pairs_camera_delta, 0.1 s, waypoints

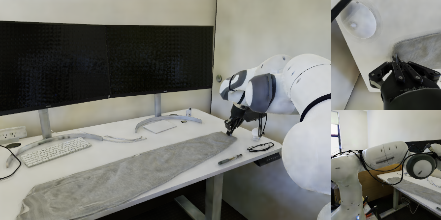R 334 116 1247, -19 83 53, -81 17 -56, 10. Camera 505, 0 -95 -30

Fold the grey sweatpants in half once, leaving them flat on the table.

position x=+1 y=+1 z=+0 rotation rx=-0.4 ry=+0.3 rz=-0.4 grip=-9
